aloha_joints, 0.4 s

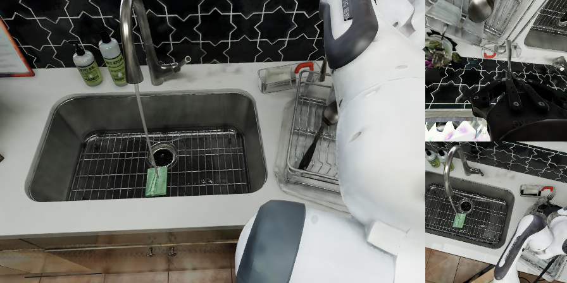R joints -36 7 -35 -99 34 132 -50, 648 309 533, 35 49 -80, -80 61 2, 6. Camera 2 143 993, 40 36 -84, 67 -75 0
[-0.636, 0.125, -0.618, -1.730, 0.596, 2.311, -0.880, 0.07]

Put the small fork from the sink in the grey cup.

[-0.736, 0.256, -0.613, -1.649, 0.822, 2.386, -0.984, 0.00]
